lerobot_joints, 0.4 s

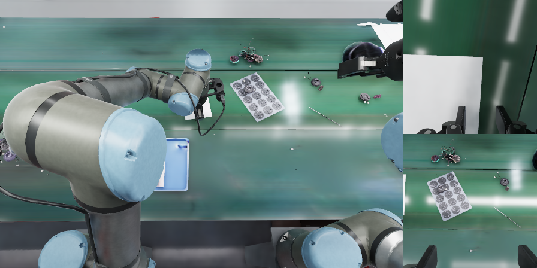R joints -72 -54 -112 -78 83 15, 375 -372 433, 49 1 -87, 2 -100 0, 88. L joints -109 -117 -105 -48 91 59, 508 5 31, 0 0 -100, -98 -20 0, 37. Camera -2 2 872, 45 -1 -89, -1 -100 1
{"right_j1.pos": -72.0, "right_j2.pos": -53.9, "right_j3.pos": -111.6, "right_j4.pos": -77.5, "right_j5.pos": 83.4, "right_j6.pos": 14.5, "right_grip.pos": 100, "left_j1.pos": -109.3, "left_j2.pos": -116.9, "left_j3.pos": -105.0, "left_j4.pos": -48.2, "left_j5.pos": 91.4, "left_j6.pos": 59.3, "left_grip.pos": 42}

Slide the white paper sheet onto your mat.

{"right_j1.pos": -72.0, "right_j2.pos": -53.9, "right_j3.pos": -111.6, "right_j4.pos": -77.5, "right_j5.pos": 83.4, "right_j6.pos": 14.5, "right_grip.pos": 100, "left_j1.pos": -109.5, "left_j2.pos": -117.7, "left_j3.pos": -104.1, "left_j4.pos": -48.3, "left_j5.pos": 91.4, "left_j6.pos": 61.0, "left_grip.pos": 42}
